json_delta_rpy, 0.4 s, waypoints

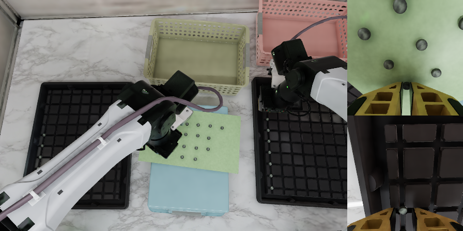R 385 -243 33, 10 -1 -100, -8 -100 1, 18. L 275 72 100, -1 0 -100, -64 -77 0, 7. Camera 145 32 694, 32 0 -95, -3 -100 -1

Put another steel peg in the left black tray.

{"right": {"position": {"x": 0.3, "y": 10.0, "z": 50.0}, "rotation": {"roll": 0.2, "pitch": -1.0, "yaw": 7.7}}, "left": {"position": {"x": 0.5, "y": 20.0, "z": 30.0}, "rotation": {"roll": 0.1, "pitch": -0.1, "yaw": 0.2}, "grip": 0.03}}
